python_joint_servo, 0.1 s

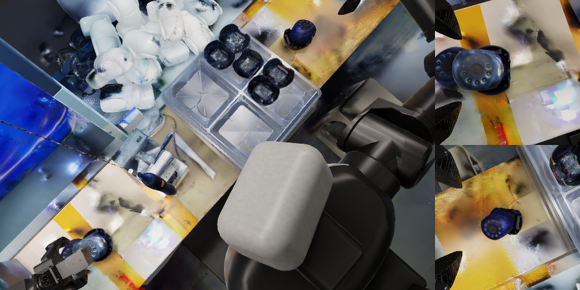R joints 22 -72 -32 -84 10 10 92, 319 -641 215, 3 8 -100, 91 -42 0, 92. L joints 9 76 -7 -98 -13 -9 -67, 362 444 98, 6 -15 -99, -94 31 -11, 92. Camera 161 48 1112, 12 -13 -98, -74 -68 0
right.servo_j([0.382, -1.257, -0.557, -1.462, 0.182, 0.167, 1.604])
right.gripper.move(0.092)
left.servo_j([0.152, 1.329, -0.119, -1.710, -0.227, -0.154, -1.168])
left.gripper.move(0.092)

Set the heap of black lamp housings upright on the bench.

left.servo_j([0.142, 1.326, -0.125, -1.710, -0.229, -0.151, -1.173])
